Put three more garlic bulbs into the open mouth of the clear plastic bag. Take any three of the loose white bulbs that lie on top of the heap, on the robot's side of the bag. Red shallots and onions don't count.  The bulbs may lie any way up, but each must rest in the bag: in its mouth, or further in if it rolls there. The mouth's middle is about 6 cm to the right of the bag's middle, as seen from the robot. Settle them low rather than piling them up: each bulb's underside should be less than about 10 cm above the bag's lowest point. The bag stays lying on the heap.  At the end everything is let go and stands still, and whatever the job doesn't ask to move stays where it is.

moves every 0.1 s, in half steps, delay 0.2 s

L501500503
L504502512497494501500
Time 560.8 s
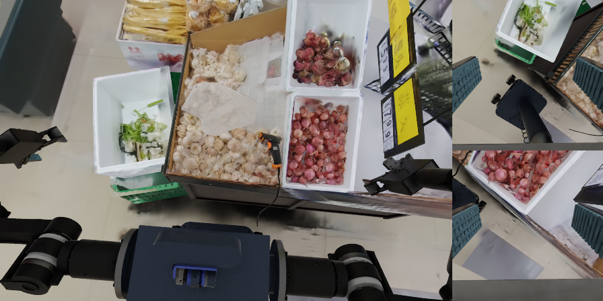C571 R615712302503596529582481554085 L367711323502595531581480556086

L505504528497486501500
L511508541497482501500
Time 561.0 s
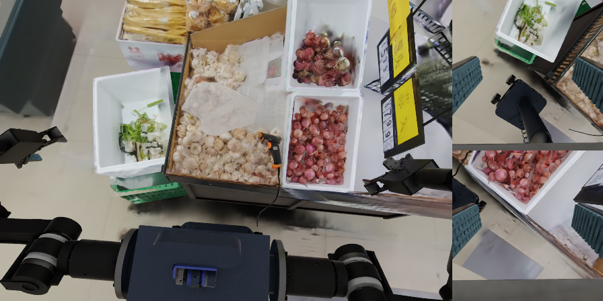C571 R615712302503596529582481554085 L367711324501595531580480557086

L516514554497478501500
L521520565496476502500
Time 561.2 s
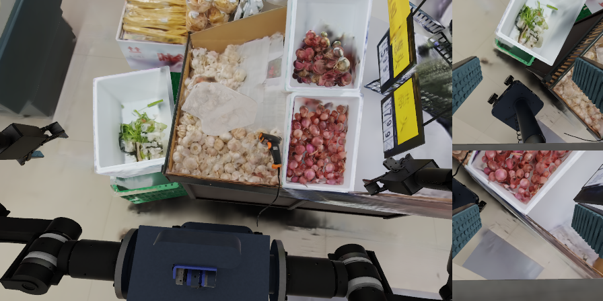C571 R615712302503596529582481554085 L369712330499595530573480565086

L530530573496472502500
L542540581496470502500
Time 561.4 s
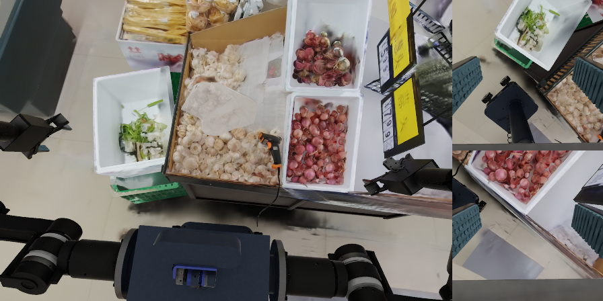C571 R615712302503596529582481554085 L370713336496596529568481571086

L551552585497470501500
L564566587500470500500
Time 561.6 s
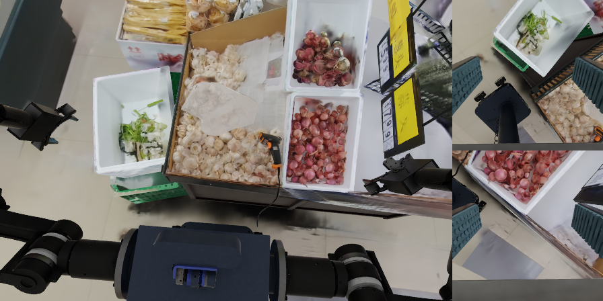C571 R615712302503596529582481554085 L374717345492596528559482579086

L575582585500470500500
L586596580498472499500
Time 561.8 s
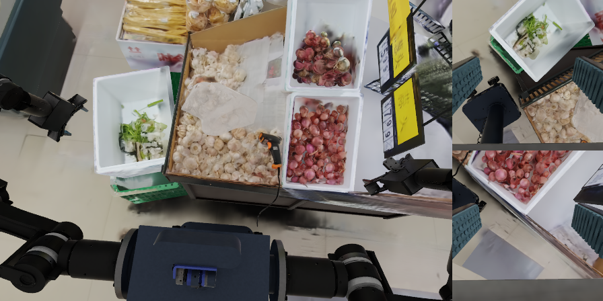C571 R615712302503596529582481554085 L382726357489596527545481587086

L599608572498472496500
L611620558499474494500
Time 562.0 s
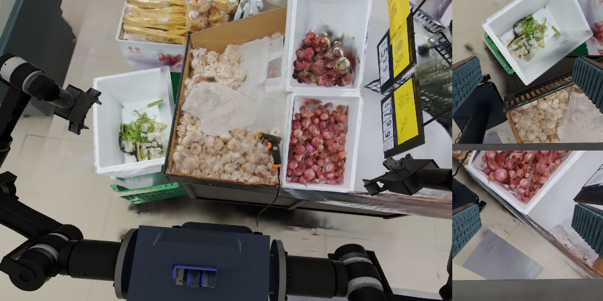C571 R615712302503596529582481554085 L389734364487596526537480591086

L619630542499476494500
L625634526500476493500
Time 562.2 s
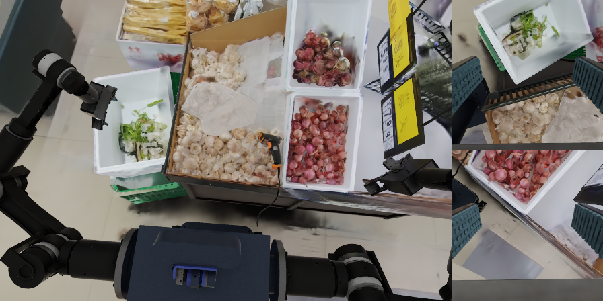C571 R615712302503596529582481554085 L400746371487596524525479595086

L629634510498478492500
L629632495497480491500
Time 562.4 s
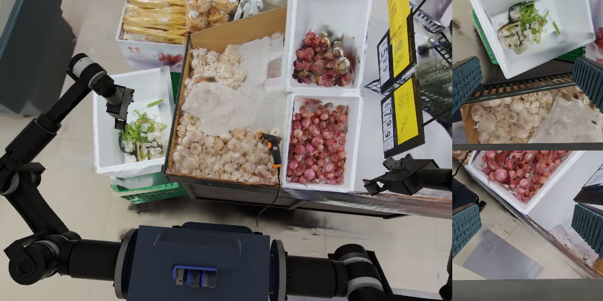C571 R615712302503596529582481554085 L413760375487596524514478597086

L626626479498482489500
L618614469496484488500
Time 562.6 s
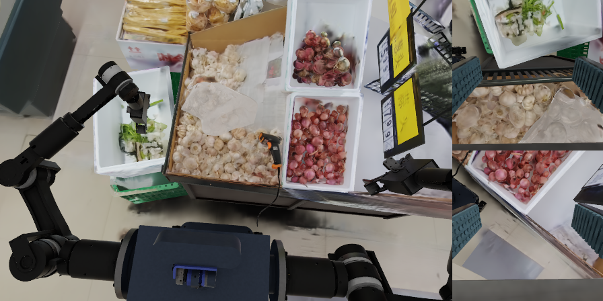C571 R615712302503596529582481554085 L430777375490597522503478598086

L608602462495488489500
L595586460496488492500
